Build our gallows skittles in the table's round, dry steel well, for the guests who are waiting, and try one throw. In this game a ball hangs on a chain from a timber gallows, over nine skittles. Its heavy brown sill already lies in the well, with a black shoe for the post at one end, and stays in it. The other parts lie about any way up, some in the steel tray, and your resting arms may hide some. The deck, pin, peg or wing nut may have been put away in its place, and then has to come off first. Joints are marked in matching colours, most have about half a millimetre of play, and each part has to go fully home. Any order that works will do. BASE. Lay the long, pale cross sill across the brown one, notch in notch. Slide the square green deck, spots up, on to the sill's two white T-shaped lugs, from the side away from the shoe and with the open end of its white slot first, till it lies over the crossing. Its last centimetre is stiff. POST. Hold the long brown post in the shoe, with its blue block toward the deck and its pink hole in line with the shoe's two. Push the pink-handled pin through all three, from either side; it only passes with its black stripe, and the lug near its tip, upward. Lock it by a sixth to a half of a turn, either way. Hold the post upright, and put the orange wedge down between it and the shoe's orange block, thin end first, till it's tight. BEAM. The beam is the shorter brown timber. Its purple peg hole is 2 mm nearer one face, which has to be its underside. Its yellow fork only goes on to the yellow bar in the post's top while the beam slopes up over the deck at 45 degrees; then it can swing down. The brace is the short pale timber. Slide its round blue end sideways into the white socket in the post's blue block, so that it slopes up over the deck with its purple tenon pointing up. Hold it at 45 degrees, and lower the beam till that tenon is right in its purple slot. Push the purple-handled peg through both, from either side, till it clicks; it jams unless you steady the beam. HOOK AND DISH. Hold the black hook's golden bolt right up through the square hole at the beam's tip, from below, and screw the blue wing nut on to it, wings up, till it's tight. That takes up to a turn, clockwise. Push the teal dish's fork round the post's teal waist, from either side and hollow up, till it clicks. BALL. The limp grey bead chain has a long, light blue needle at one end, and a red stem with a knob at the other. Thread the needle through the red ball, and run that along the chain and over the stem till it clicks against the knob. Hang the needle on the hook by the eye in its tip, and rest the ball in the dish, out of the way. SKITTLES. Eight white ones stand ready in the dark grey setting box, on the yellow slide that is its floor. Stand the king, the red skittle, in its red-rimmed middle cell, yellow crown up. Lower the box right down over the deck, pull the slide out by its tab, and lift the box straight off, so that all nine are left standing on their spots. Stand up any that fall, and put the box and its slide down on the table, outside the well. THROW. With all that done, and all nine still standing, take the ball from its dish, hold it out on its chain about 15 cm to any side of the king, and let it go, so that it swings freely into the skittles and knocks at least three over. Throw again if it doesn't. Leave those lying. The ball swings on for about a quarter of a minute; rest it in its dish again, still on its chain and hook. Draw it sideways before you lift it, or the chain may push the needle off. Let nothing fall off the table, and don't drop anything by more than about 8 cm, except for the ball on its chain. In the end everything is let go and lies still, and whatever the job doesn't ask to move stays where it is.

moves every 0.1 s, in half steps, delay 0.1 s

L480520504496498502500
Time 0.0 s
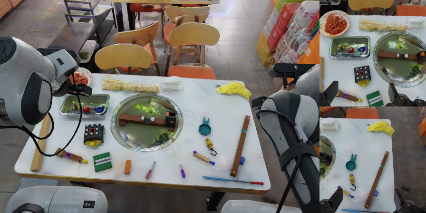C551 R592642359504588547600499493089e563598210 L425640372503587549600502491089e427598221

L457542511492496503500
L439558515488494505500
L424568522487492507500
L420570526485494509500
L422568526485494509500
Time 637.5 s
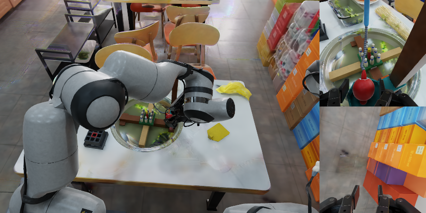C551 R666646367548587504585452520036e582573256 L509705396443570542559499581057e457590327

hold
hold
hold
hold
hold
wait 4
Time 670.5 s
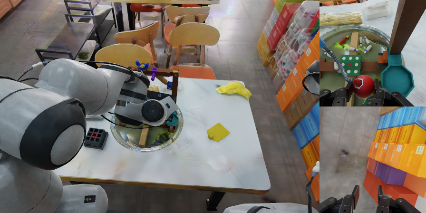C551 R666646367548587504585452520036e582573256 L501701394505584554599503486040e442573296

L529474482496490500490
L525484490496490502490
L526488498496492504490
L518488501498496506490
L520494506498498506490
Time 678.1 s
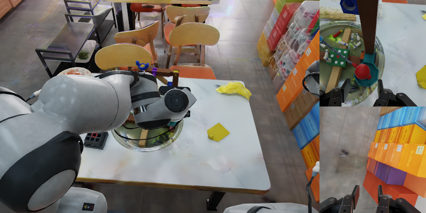C551 R666646367548587504585452520036e582573256 L513691388503586551600500494053e444572285

L504506500
L504506500
L504504500
L504504500
L504504500
L504504500
L504504500
L504504500
L504504500
L504504500
L504504500
L504504500
L506502502
L506500502
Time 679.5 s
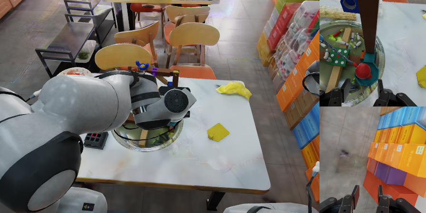C551 R666646367548587504585452520036e582573256 L513692387503587550600500494053e444572285

L506498502
L504496502
L504498502
hold
hold
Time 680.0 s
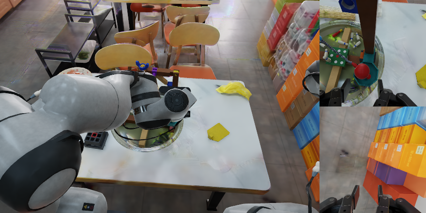C551 R666646367548587504585452520036e582573256 L513692388503587550600500494053e443572285

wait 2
L472490504502494500500
L443478508502488500500
L417468512504484500500
L394458516506482502500
L383450511508480503500
L383446507510480503500
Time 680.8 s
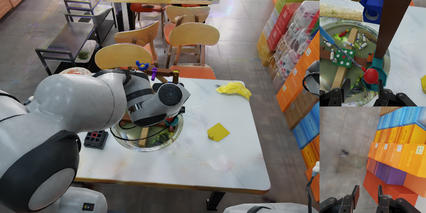C551 R666646367548587504585452520036e582573256 L504689392501587549600498502053e442572282

L383446503510478505500
L386448501510478505500
L387452503508478505500
L385454505508478505500
L385456509508476505500
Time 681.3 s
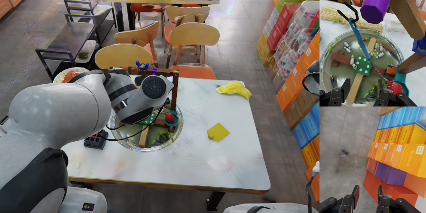C551 R666646367548587504585452520036e582573256 L487682396494585552599498515053e440572274

L385458511506476504500
L385460513506476504500
L384462515506476504500
L386464515506476504500
L384468515506476504500
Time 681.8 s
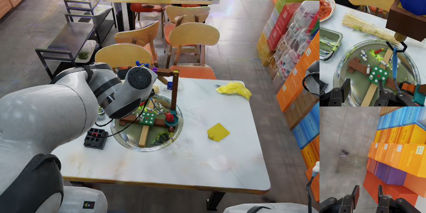C551 R666646367548587504585452520036e582573256 L470677402486584553596498529053e439572270

L386468517506476506500
L386468519508476507500
L386470521507476509500
L386470523507476509500
L388472523507474509500
